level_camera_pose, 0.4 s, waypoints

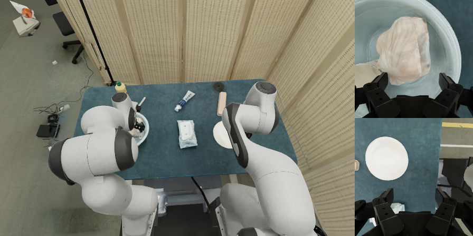R 300 835 424, 0 100 0, 7 0 -100, 70. L -265 1028 531, 0 100 0, 98 0 -20, 85. Camera 1141, 0 86 51, 100 0 0
R575709356500600500507500400070 L434757383500600500598500480085

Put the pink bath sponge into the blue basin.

L434739383500600500598500480085
